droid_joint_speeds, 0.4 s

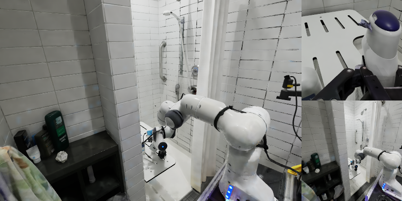R joints -2 84 -16 -67 -144 145 -4, 760 -248 -164, 78 -51 -36, -55 -84 1, 29. Camera -84 602 639, 67 -66 -34, -71 -70 -4

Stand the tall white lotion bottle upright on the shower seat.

[0.00, -0.01, 0.01, -0.01, 0.00, 0.00, 0.00, 1.00]
